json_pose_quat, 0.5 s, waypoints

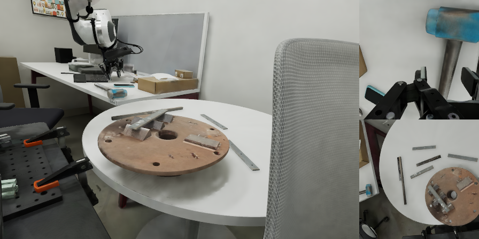R 527 639 106, 24 21 -95, -95 -14 -28, 48. Camera 150 -499 298, 57 75 -34, 81 -58 9
{"arm": {"position": [0.527, 0.639, 0.106], "rotation": [0.162, -0.753, 0.637, -0.025], "gripper": 0.048}}

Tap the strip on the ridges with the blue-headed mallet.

{"arm": {"position": [0.520, 0.658, 0.035], "rotation": [0.160, -0.737, 0.656, -0.030]}}
